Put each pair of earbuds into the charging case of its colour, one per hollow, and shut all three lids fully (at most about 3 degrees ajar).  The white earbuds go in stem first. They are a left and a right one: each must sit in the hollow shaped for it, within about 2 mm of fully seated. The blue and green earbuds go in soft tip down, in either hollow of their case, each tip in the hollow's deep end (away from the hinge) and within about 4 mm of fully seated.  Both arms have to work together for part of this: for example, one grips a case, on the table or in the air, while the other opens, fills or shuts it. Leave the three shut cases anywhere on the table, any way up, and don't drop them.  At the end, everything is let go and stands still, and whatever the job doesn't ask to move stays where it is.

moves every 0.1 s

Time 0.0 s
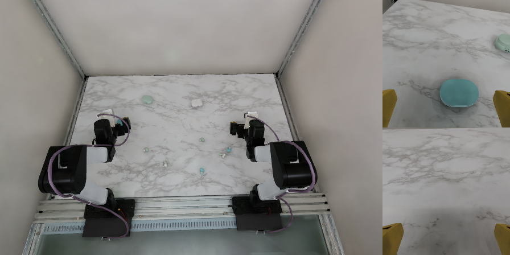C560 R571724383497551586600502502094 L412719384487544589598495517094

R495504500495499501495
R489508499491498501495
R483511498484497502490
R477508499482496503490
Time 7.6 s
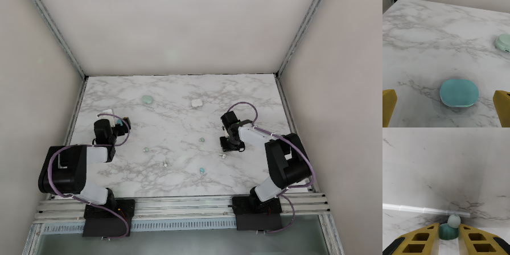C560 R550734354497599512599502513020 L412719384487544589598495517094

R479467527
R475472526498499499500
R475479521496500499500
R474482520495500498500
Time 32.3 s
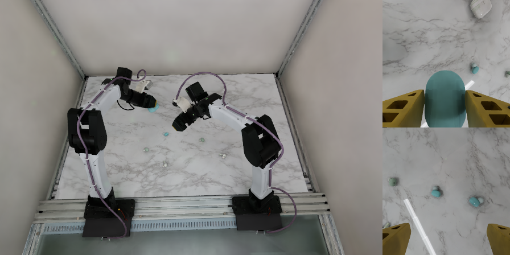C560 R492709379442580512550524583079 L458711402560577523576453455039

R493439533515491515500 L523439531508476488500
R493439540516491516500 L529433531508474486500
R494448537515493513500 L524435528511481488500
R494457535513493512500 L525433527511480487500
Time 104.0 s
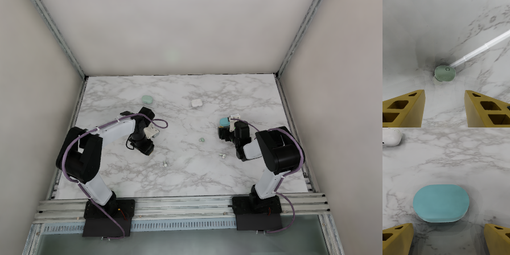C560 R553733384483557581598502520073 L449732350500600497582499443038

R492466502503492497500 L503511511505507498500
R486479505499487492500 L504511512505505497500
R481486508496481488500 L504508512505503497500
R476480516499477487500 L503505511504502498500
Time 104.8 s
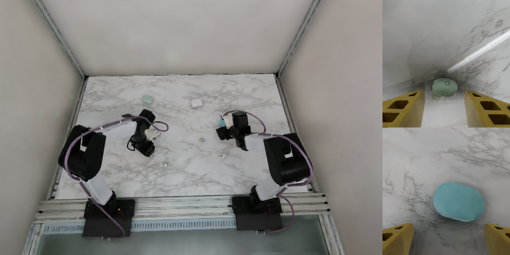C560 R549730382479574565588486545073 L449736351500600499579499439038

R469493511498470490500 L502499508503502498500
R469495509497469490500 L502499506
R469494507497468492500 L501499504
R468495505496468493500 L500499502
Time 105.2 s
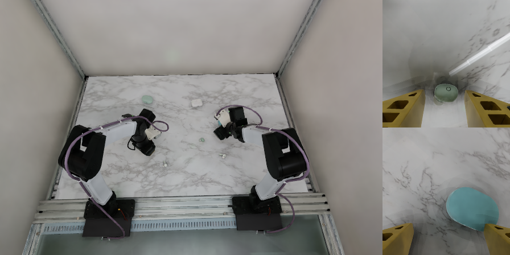C560 R545731384476581553574480564074 L450736352501600501578499437038

R468496502495467494500
R468496500495467495500
R469495498495466496500
R469495496495466497500
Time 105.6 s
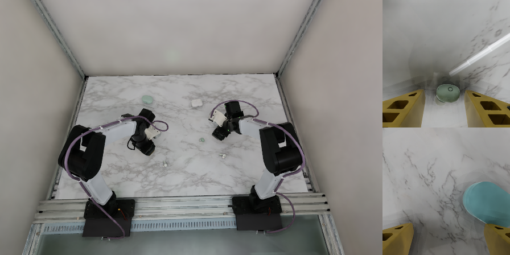C560 R541732382472588538553481582074 L449736352501600501578499437038

R469492496495466499500
R469490496495466500500
R469487496496466502500
R470486494496466503500
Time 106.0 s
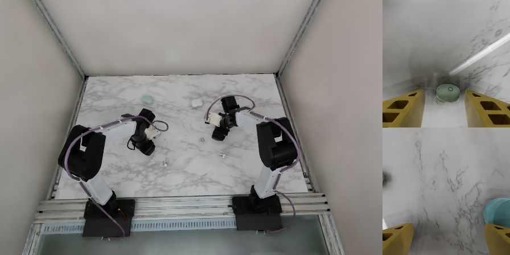C560 R536731380470593522529487595074 L449736352501600501578499437038

R470486491495466504500
R471485490495467505500
R471484488495467507500
R472483486494467508500
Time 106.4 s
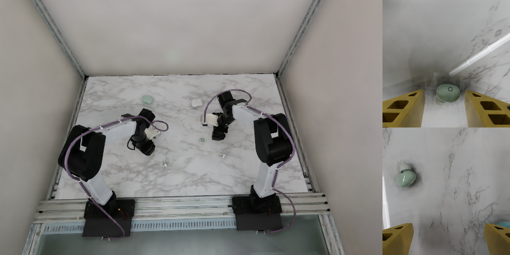C560 R532729378467594506503494600074 L449736352502600501578499437038

R472482485494467510500
R472481484493467511500
R472482482493468512500
R472483481492469513500
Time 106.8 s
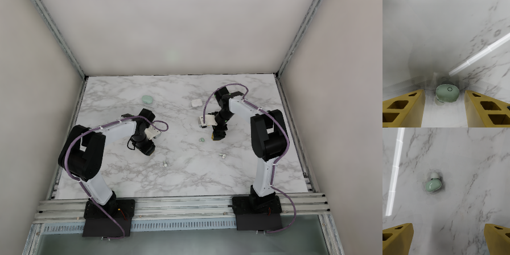C560 R528726374466594492479501598074 L449736352502600501578499437038

R476486484494476512500
R478493488496482512500
R481498491497486511500
R481501495498489511500
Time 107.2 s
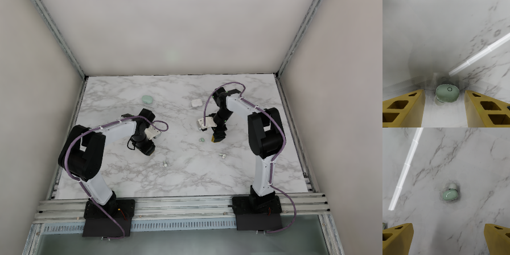C560 R526726370465592480462506592074 L449736352502600501578499437038

R480503497498490511500
R480502498499491511500
R480502498499492511500
R481502498499492510500
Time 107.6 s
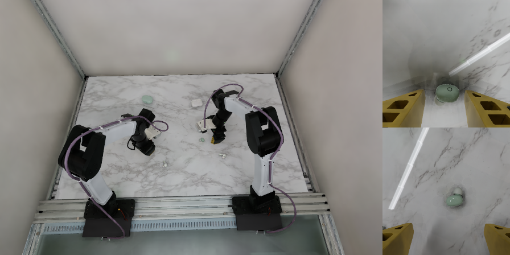C560 R525728369465591476457507590074 L449736352502600501578499437038

R482502499499494510500
R482500500499495510500
R483498501500496509500
R483497501500496509500
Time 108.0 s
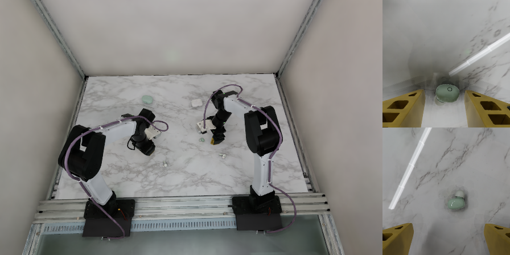C560 R524729368465590475455507589074 L449736352502600501578499437038

R484497501500496509500
R484497501500496509500
R486497502500497508500
R488496504501498507500
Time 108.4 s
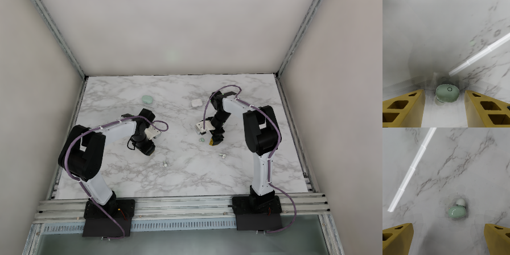C560 R522730367462589473453507588074 L449736352502600501578499437038

R492495505502499505500
R495495506502500503500
R497497505
R499499504
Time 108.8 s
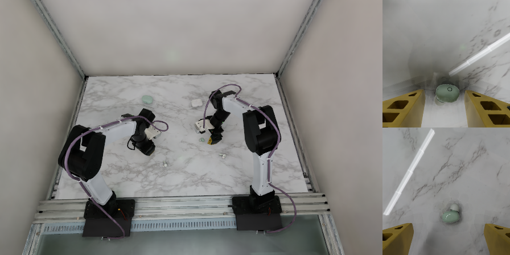C560 R520728368458587473452504588074 L449736352502600501578499437038

hold
hold
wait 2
R501501500500500499495 L500500500500500500495
R501501500500500499495 L500500500500500500495
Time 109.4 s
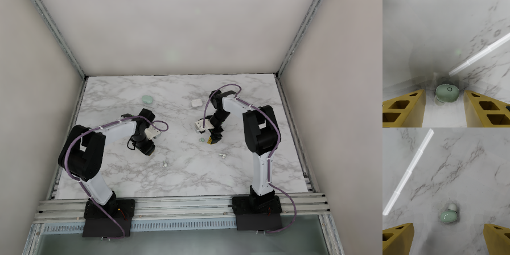C560 R520728368458587474452503588071 L449736352502600501578499437035

R501501500500500499490 L500500500500500500490
R501501500500500499490 L500500500500500500490
R501501500500500499490 L500500500500500500490
R501501500500500499490 L500500500500500500490
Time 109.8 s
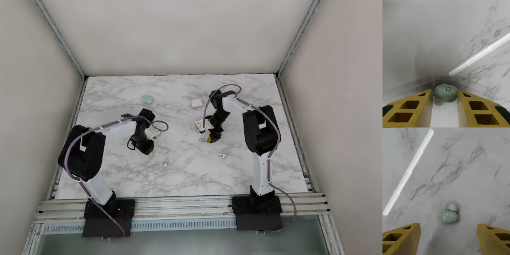C560 R520728368458587473452504588057 L449736352502600501578499437022

R501500500500500499490 L500500500500500500490
R501500500500500499490 L500500500500500500490
R501500500500500500490 L500500500500500500495
R501500500500500500492 L500500500500500500495
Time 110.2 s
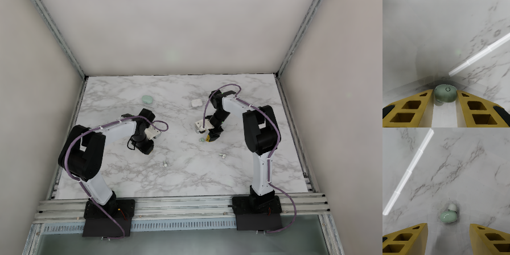C560 R520728368458587473452504587044 L449736352502600501578499437021

R501500500500500500495 L500500500500500500495
L500500500500500500505
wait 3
R500501500500499500500
R500502500500498500500
R499504500500495501500 L500489503500503500500
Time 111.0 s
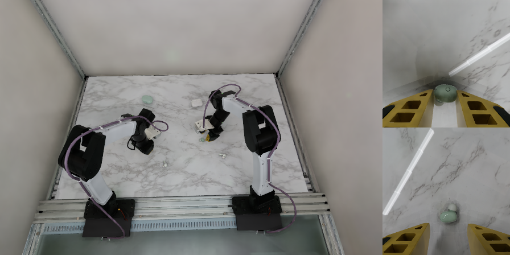C560 R520729368458587473452504587040 L449736352502600501578499437021

R498504499500493501500 L500478505500506501500
R497505498499492501500 L501476511501514501500
R497505496499492501500 L500479512500521501500
R497505493498493501500 L497487512499526502500
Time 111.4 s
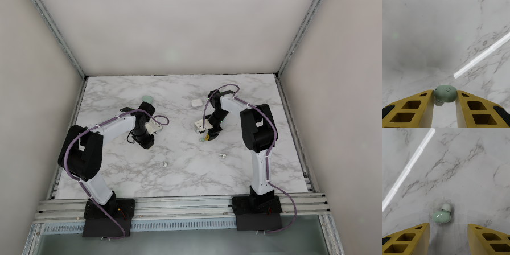C560 R519731370459587472446501584040 L451728358503600503571500429021

R497505491497493501500 L496493513498529502500
R497504491497495501500 L496501513497530503500
R497504491497496501500 L496507512496531504500
R497504491497497501500 L496508512496532503500
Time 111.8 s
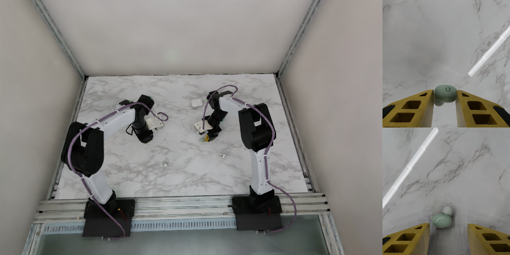C560 R518733370460587471443501582040 L451726363503600504553501415021

R496504491497497501500 L496507513497532503500
R496505491497498500500 L496507514497532503500
R496506491 L496508514497532503500
R496506491 L496509514497532503500
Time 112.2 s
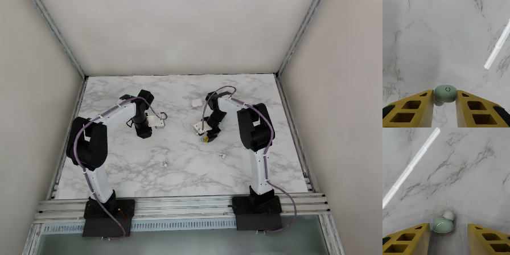C560 R517733369460587469442502581040 L450725370503600503524502403021

R497507492 L495510514497532503500
R498507492 L494510513497532503500
R499507492 L494511513497532503500
R499507492 L494511513497533503500
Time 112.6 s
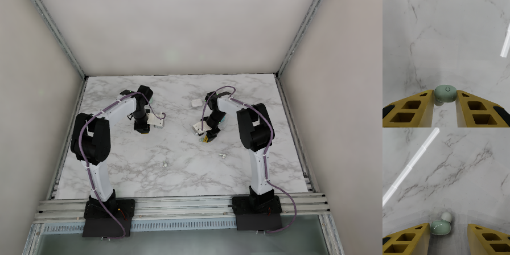C560 R517734369460587470441501581040 L449726376503600503496503400021

R499506491497500500500 L494512513496533503500
R499506491497500500500 L494513512496533503500
R500505492 L493514511496532503500
R499503495 L493517510496532503500
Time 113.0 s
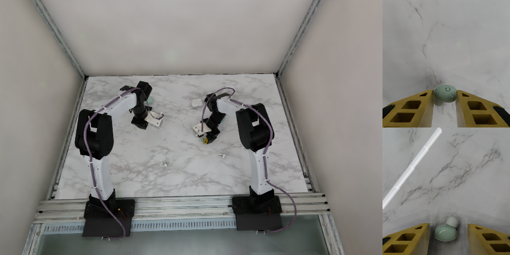C560 R517735367461586468441503581040 L448727383503600503468504405021

R499501498 L493518509496529503500
L494517505496524503500
L495518500495518503500
L496518498496513503500
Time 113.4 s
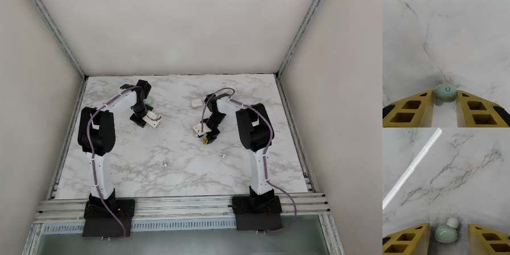C560 R517735367460586468441503581040 L447729386502600503450503414021

L496520497496510503500
L496521498496508502500
L496522499496507502500
L496522500497506502500
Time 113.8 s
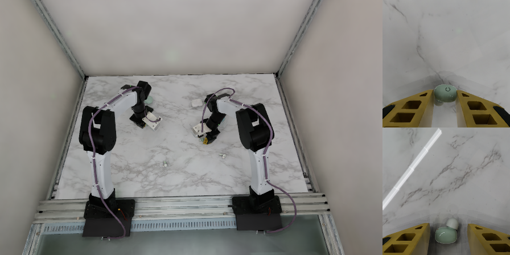C560 R517735367460586468441502581040 L446731386502600500444501417021

L498519500498505502500
L499515500499504502500
L499514499499503502500
L498514499498503502500
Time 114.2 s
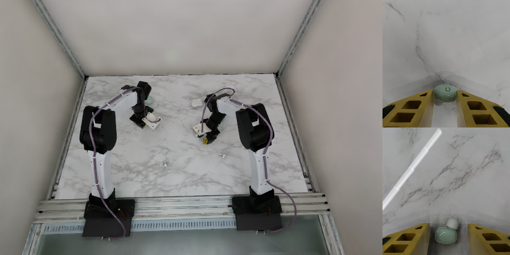C560 R517735367460586468441502581040 L446732386502600501443501418021

L498514498498502502500
L498514498498502502500
L498513498498502502500
L498509498
